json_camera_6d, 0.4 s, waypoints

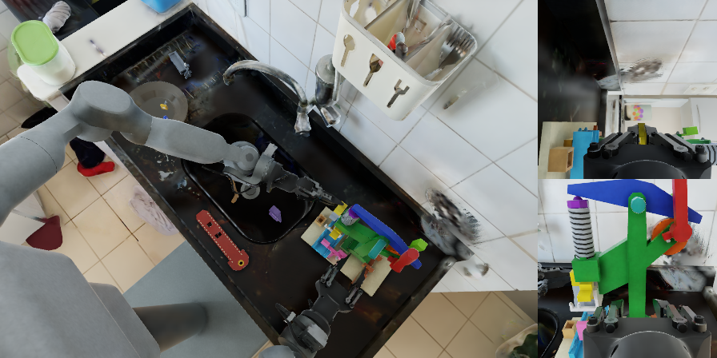R 208 201 772, 62 -55 56, 75 62 -22, 44. L 180 63 823, 91 39 -14, 0 -33 -94, 10. Camera 1080, 0 -34 -94
{"right": {"position": [0.208, 0.201, 0.772], "rotation": [0.226, -0.559, -0.798, 0.753, 0.620, -0.221], "gripper": 0.044}, "left": {"position": [0.180, 0.063, 0.823], "rotation": [0.415, -0.858, 0.301, -0.003, -0.333, -0.943], "gripper": 0.010}}

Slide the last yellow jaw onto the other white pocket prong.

{"right": {"position": [0.208, 0.201, 0.772], "rotation": [0.226, -0.565, -0.794, 0.754, 0.617, -0.224], "gripper": 0.045}, "left": {"position": [0.186, 0.069, 0.821], "rotation": [0.415, -0.858, 0.302, -0.004, -0.334, -0.943], "gripper": 0.000}}
